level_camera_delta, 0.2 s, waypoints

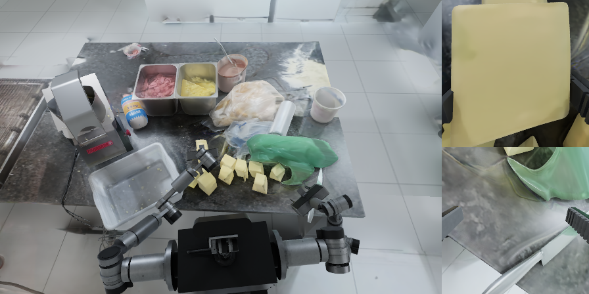R 358 1197 500, -6 83 56, 77 -31 55, 92. L -133 1212 743, -6 87 48, 99 0 12, 62. Camera 1313, -2 83 55, 100 3 0

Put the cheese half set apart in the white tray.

R500500500 L475459489501500501461
